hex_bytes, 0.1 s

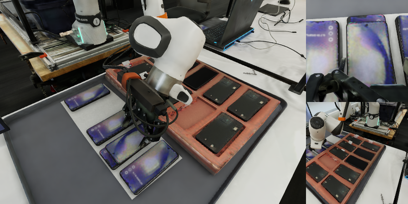R -56 434 301, -46 81 -36, -62 -1 78, 87. Camera 466, 1 69 72, 100 -2 0

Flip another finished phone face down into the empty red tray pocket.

80080080080D7FD7F8002
